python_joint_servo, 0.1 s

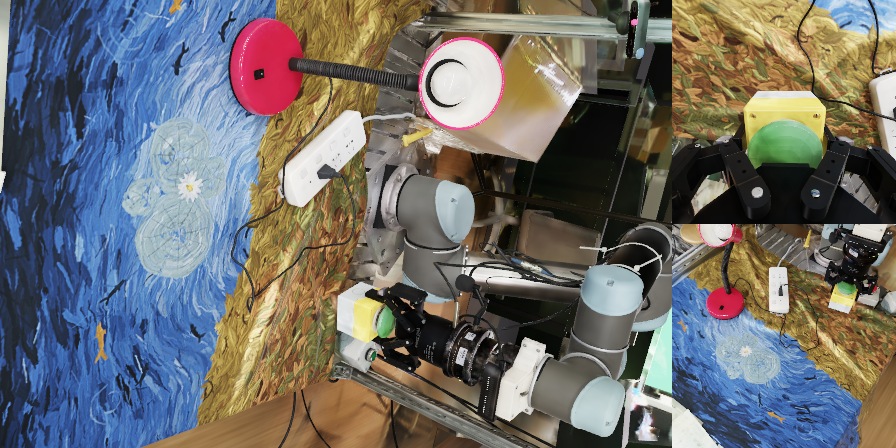R joints 15 -116 115 -89 -89 -1, 270 179 161, 0 0 -100, 28 -96 0, 71. Camera 1089 -106 623, -81 15 -56, -58 -19 79
arm.servo_j([0.254, -2.016, 2.006, -1.560, -1.557, -0.009])
arm.gripper.move(0.071)

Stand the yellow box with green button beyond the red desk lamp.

arm.servo_j([0.098, -1.793, 1.870, -1.647, -1.557, -0.087])
arm.gripper.move(0.031)
